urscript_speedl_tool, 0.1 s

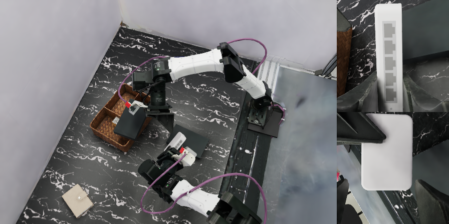R -8 1012 460, -1 61 -79, -17 78 61, 70. L 12 1055 382, 33 31 89, 77 46 -45, 22. Camera 1166, 0 89 46, 100 0 0

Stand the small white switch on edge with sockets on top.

speedl(in_tool([0.127, 0.004, -0.068, -0.19, 0.41, -0.09]), a=5) # right
rq_move(130) # right
speedl(in_tool([0.005, -0.032, -0.018, 0.10, -0.05, -0.10]), a=5) # left
rq_move(254) # left
